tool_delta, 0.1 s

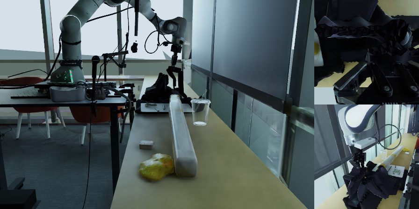R 109 144 1816, -18 98 -1, -1 1 100, 31. Camera 365, 0 22 98, 100 0 0

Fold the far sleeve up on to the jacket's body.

R507504492500500500470
